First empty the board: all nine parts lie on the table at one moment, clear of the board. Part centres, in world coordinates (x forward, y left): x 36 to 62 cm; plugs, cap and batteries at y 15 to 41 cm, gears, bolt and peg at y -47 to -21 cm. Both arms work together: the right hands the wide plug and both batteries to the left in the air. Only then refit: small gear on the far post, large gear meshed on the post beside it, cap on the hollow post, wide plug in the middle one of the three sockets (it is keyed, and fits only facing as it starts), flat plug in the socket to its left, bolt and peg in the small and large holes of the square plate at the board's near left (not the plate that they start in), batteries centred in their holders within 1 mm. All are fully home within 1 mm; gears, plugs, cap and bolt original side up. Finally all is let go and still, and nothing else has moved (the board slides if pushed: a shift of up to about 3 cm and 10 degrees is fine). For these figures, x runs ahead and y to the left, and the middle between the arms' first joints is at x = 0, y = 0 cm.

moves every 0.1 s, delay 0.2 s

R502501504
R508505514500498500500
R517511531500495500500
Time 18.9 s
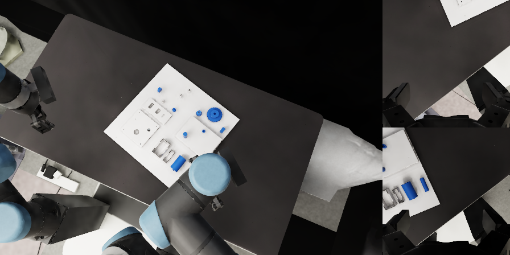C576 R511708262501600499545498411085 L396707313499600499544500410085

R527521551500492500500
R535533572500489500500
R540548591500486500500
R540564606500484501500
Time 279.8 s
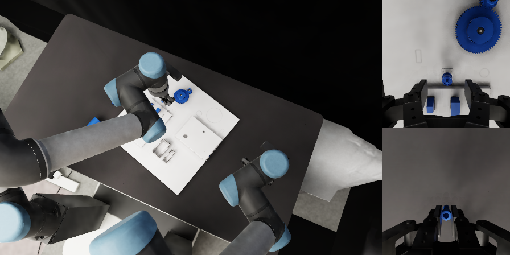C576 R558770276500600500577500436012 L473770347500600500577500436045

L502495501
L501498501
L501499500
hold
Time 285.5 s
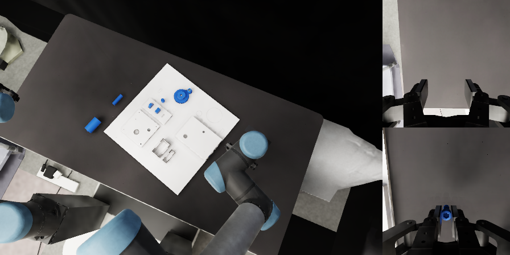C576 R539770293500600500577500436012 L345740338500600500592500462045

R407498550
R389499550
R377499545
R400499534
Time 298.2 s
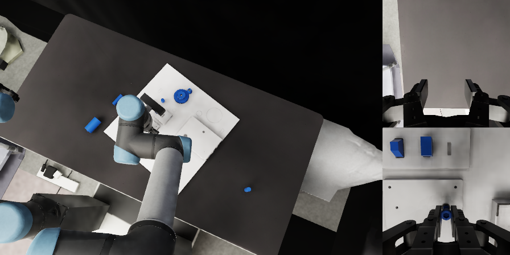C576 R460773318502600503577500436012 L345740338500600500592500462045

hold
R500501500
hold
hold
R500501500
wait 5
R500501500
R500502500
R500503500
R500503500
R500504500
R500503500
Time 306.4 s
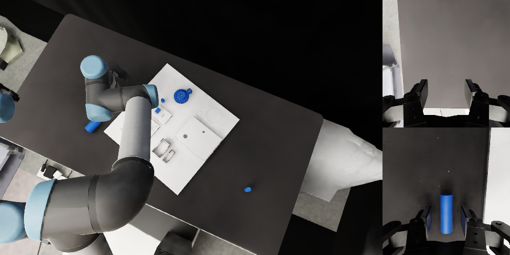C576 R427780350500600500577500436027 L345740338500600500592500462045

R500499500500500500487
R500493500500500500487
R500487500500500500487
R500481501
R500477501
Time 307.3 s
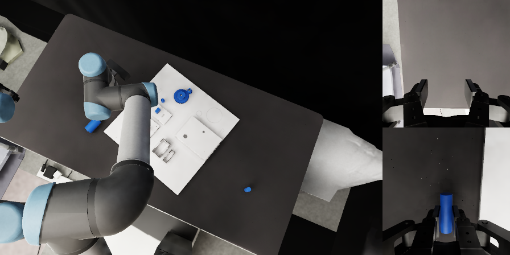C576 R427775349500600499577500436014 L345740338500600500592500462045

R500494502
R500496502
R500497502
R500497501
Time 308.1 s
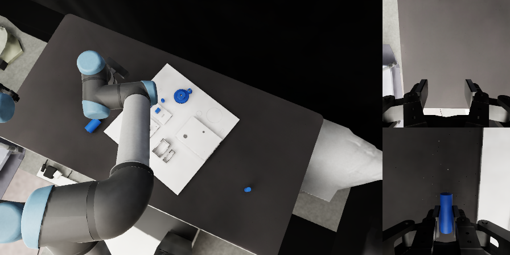C576 R427773350500600500577500436014 L345740338500600500592500462045

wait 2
R506500497
R523497489
R548494475
R574491456
R596490435
R609491415
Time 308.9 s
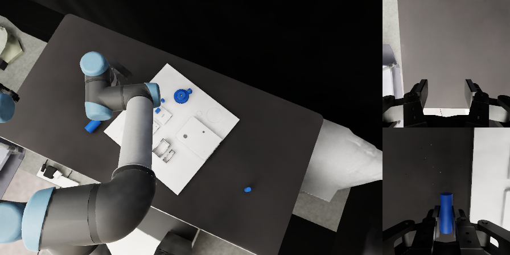C576 R434771347500600500577500436014 L345740338500600500592500462045

R586494427
R585498414
R579501404
R575505394
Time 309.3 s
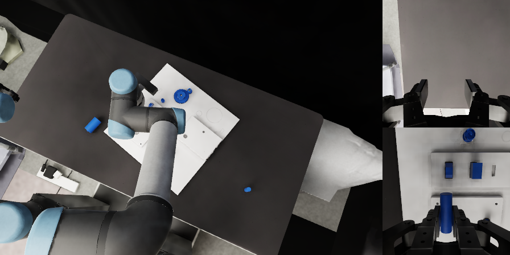C576 R458769330500600500577500436014 L345740338500600500592500462045

R556506414
R546508415
R534509425
R525509438
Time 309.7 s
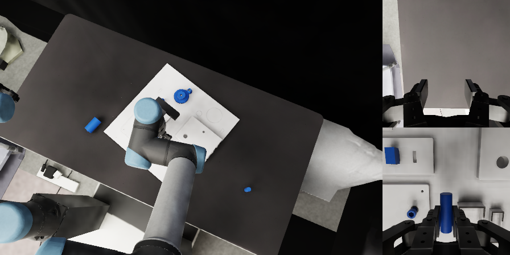C576 R474769307500600500577500436014 L345740338500600500592500462045

R516507456
R509506472
R505504484
R502503491
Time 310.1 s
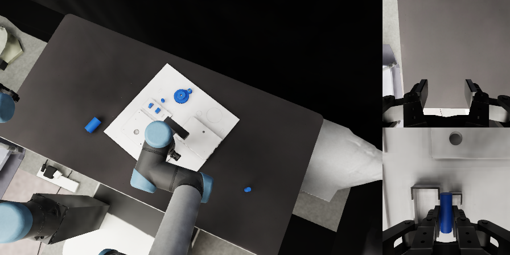C576 R480771294500600500577501436014 L345740338500600500592500462045

R501502495
R500502497
R500502498
hold
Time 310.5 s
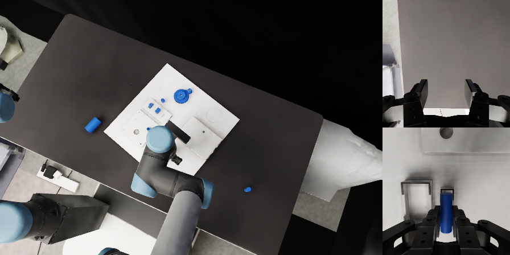C576 R481771292500600500577500436014 L345740338500600500592500462045

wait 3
R500502500
R500504500
R500505500
R500506500
R500506499
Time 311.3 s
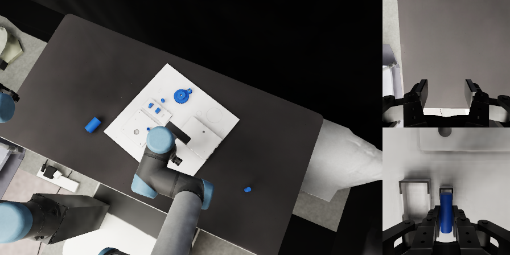C576 R481772292500600500577500436014 L345740338500600500592500462045

R499506499
R499505499
R499505499
R500504500
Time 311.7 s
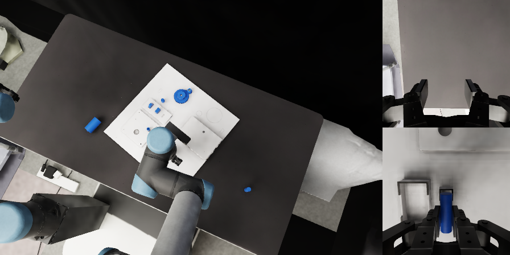C576 R481773292500600500577500436014 L345740338500600500592500462045

R500504500
R500504500
R499503500
R499503499
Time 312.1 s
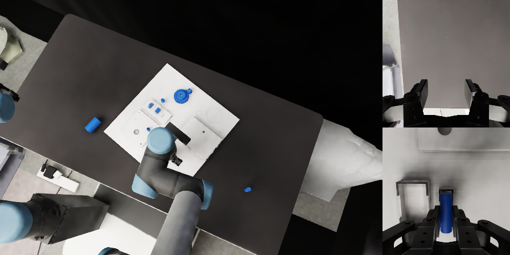C576 R481774292500600500577500436014 L345740338500600500592500462045

R499503499
R499503499
R500503500
R500503500
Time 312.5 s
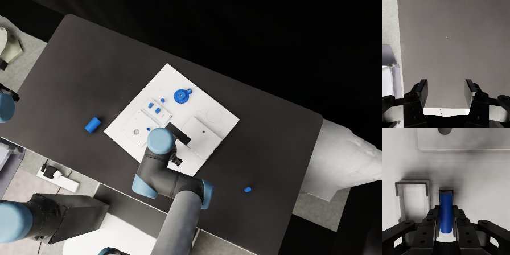C576 R481775292500600500577500436014 L345740338500600500592500462045

R500503500
R500503500
R500502500
hold
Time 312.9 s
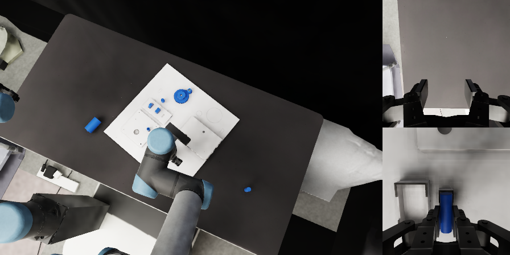C576 R481775292500600500577500436014 L345740338500600500592500462045

R500502500
hold
hold
hold
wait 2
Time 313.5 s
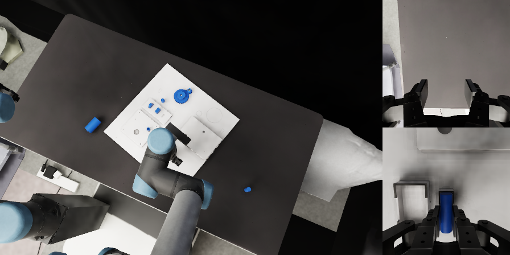C576 R481776292500600500577500436014 L345740338500600500592500462045

hold
R500500500500501500514
R500500500500501500509
R500500500500501500509
R500500500500500500509
R500494500500500500508
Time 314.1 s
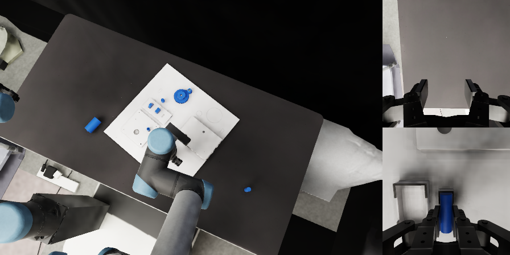C576 R481776292500600500577500436015 L345740338500600500592500462045

R500488500
R500485500
R500485501
R500487501
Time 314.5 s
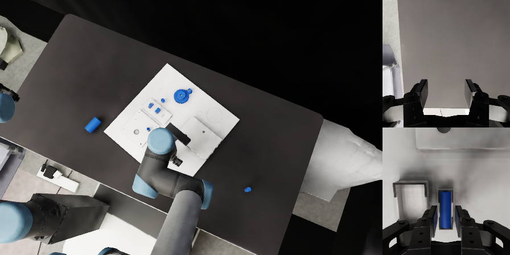C576 R480775292499600500577500436023 L345740338500600500592500462045

R500490501
R500491501
R500492502501500500530
R500492502501500500530
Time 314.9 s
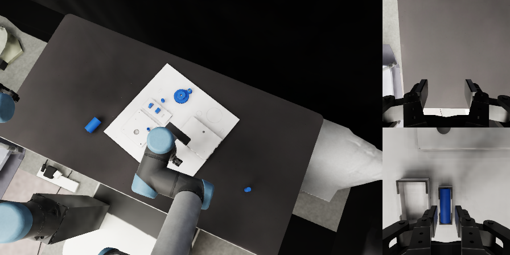C576 R480773291499600499577500436023 L345740338500600500592500462045

R500494502501500500530
R500495502501500500530
R501496502500500500523
R501496502500500500508
